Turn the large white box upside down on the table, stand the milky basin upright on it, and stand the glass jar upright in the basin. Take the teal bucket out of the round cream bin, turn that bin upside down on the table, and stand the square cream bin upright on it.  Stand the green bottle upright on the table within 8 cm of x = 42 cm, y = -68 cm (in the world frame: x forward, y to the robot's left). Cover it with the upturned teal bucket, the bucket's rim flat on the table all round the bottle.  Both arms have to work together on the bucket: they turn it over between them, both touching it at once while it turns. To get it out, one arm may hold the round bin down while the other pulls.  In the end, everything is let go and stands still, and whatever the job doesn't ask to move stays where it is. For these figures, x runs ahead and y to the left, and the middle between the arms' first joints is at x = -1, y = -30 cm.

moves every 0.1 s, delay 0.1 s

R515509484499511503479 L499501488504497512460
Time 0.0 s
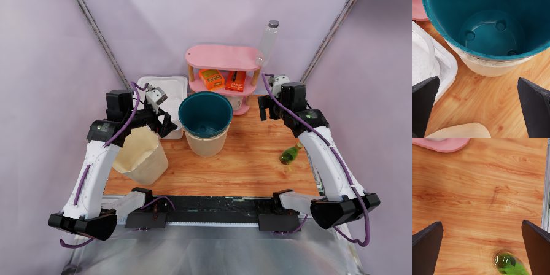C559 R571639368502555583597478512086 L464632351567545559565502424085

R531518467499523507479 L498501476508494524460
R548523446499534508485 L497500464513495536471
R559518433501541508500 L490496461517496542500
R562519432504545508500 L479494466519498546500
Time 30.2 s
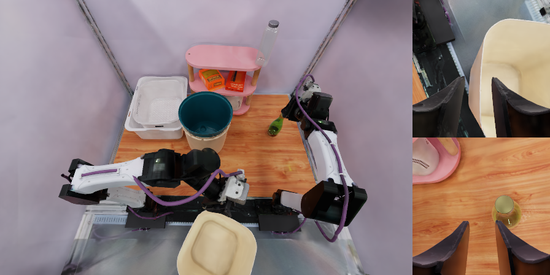C559 R590652376491544589595530495030 L518633271579543457466473410031

R437492477505482549500 L460497545458482498500
R440487475502482549500 L463500539461479498500
R442482471499482549500 L466504536462477499500
R444479468495479547500 L468507534464474499500
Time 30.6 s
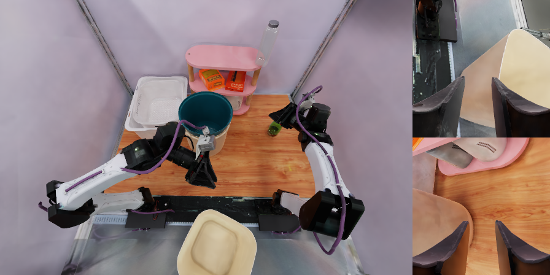C559 R573652369461532586573568508030 L505632290592526472492442419031

R444479466492476545500 L470509533465472499500
R444482465489471541500 L470512535465471498500
R443485464486467537500 L471514538465470497500
R439487464485461531500 L470517544464471494500
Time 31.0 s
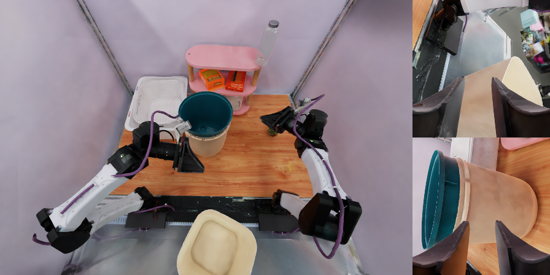C559 R559647361434517573537592513030 L495633303599517499513421440031

R439491465484457527500 L468520548463472492500
R442494467484455521500 L465522555463478488500
R444495468485454517500 L464523558465485485500
R448494470486453512500 L465521557470497484500
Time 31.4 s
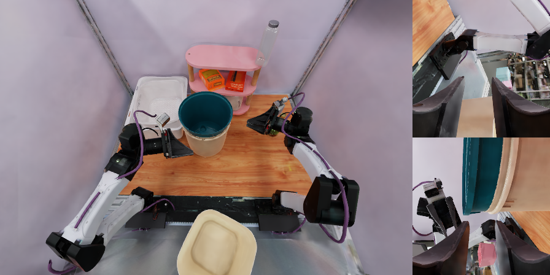C559 R540646354408507538510599506030 L483638322595510528518405474031

R452490473489453509500 L468520554475507484500
R470488479494466506500 L472518546481516487500
R486490484498479503500 L476515535486520489500
R499492487500491501500 L484505512495518493500
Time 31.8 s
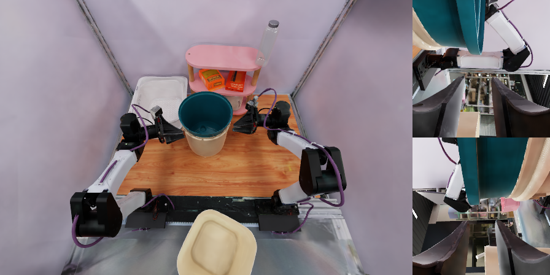C559 R528645349400500501500600498030 L473647344597504525503400505031

R501493492500495500500 L491493498502513496500
R500496495 L496489488506509498500
R500497497 L497492489505506499500
R500497498 L497497493502503500500
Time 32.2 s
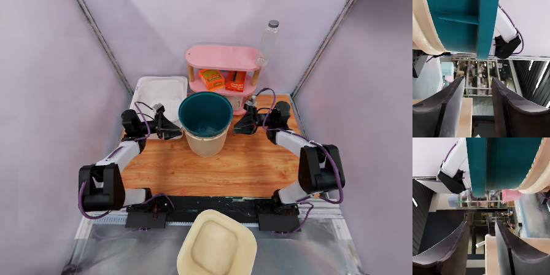C559 R529644347400500497500600500030 L472645345599500515500400502031

R500498499 L497500495
L498502496
L498502498
L499502499
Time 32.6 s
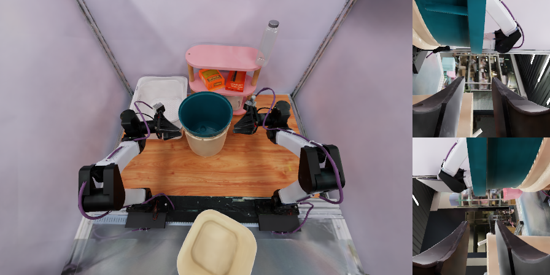C559 R529644347400500496500600498030 L472645343599500513500400502031

L499502500
L500502500
hold
hold
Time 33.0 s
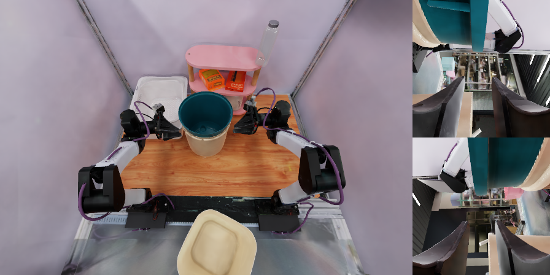C559 R529644347400500496501600497030 L472645343599500513500400503031

hold
hold
R496499503 L503500504500501500500
R492498506 L506499508500503500500
R486498511 L512499514
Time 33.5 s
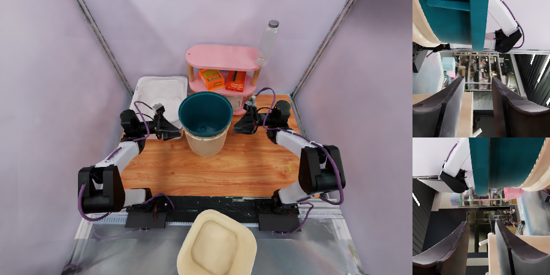C559 R528643347400500496500600498030 L472645343599500513500400502031

R481501516 L517500520
R479505521 L521501522
R478510525497502500500 L521501523
R485512521496502500500 L515500519
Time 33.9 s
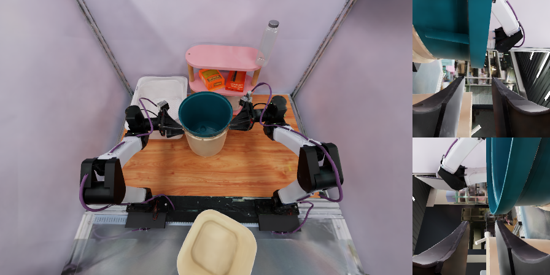C559 R523640350400500494500600502030 L476645347600500508500400504031

R491511515497503500500 L509500514
R496509511497503500470 L505500509501498500469
R497506509498503500470 L504500507501498500469
R497506509498503500481 L504500507501499500481
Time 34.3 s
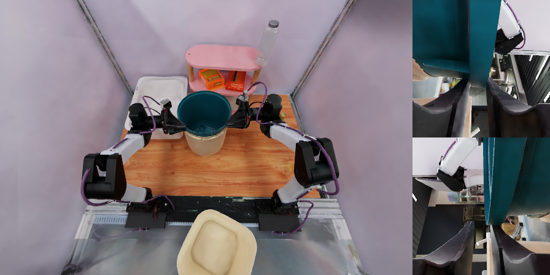C559 R521641352400500493500600500000 L478645349600501509500400504011

R497507508498503500500 L504500507501499500490
R497506508498503500500 L504500506501499500490
R498505506498503500500 L503500504501499500490
R504495494 L501493492500501500490
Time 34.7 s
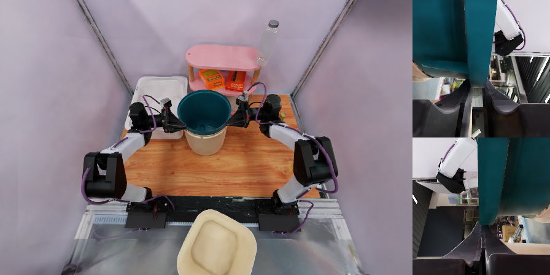C559 R521643353400500495500600499000 L478645351599501511500400503011

R510486482 L499486482
R514483468500503500500 L503483470500505500490
R517481457500503500500 L506480461500506500490
R518484451500503499500 L509482454501507499490
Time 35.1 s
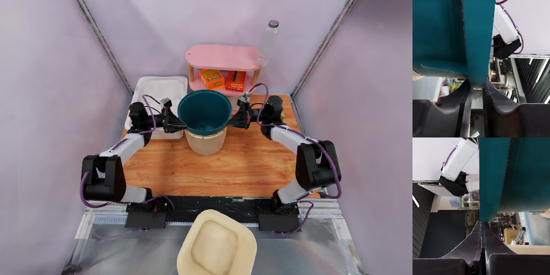C559 R522639347400500498500600500000 L479642348599501511501400503011

R519489452498503499500 L510487450500509499490
R519495454497503499500 L510491450499509500490
R518499455496503499500 L510490452499509500490
R518499456496503499500 L509490453500508500490
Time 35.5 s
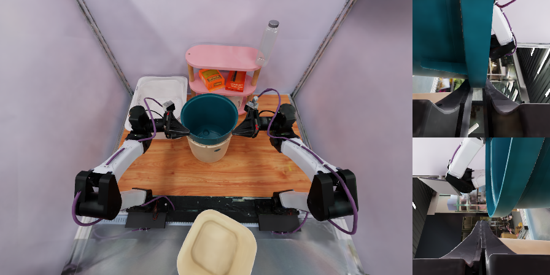C559 R526634333400499502499600502000 L484637336600501504500400503011

R517498455496503499500 L509492453500508500490
R517496456496503499500 L509491455499508500490
R516494457495502499500 L508488457499507500490
R513488468494501499500 L505481465499506500490
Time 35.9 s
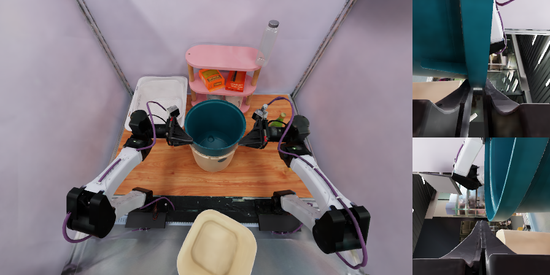C559 R531629319400499506499600505000 L488633324600501497501400502011

R510484477493500499500 L502474473499504500490
R506491488491499499500 L500478484
R504495493493498499500 L498481490
R504501494494498499500 L497487492503501499490
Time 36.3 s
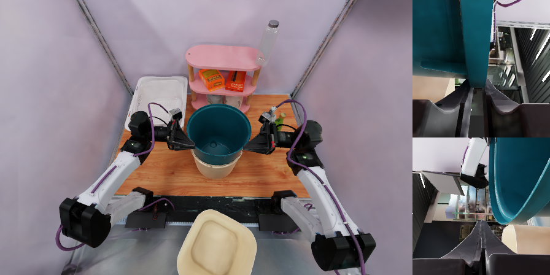C559 R532624315400499509499600504000 L490630320600502495502400506011

R504502494495498499500 L496489491503502499490
R504501494497498499500 L496489490504502498490
R504501495498497499500 L496488489505503498490
R503501495 L496489490505503498490
